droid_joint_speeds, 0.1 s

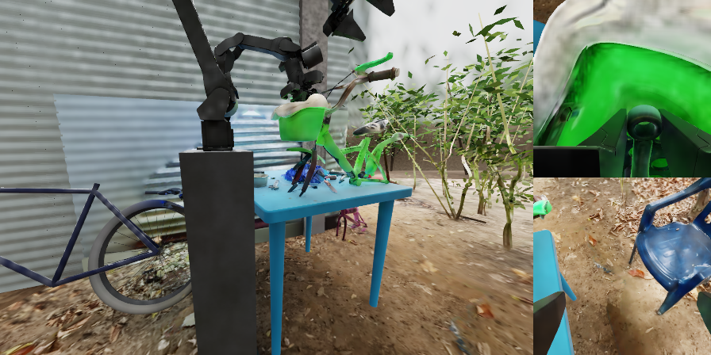R joints -12 69 73 -44 0 0, 340 -284 458, 74 -16 -65, -22 -98 -1, 86. L joints -34 101 84 -51 7 27, 330 -37 313, 24 -30 -92, -88 -48 -7, 17. Camera -13 -641 205, 29 94 -19, 96 -29 0

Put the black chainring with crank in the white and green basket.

[0.00, 0.00, 0.00, 0.00, 0.00, 0.00, 0.00, 0.01, 0.01, -0.06, 0.06, 0.01, 0.01, 1.00]
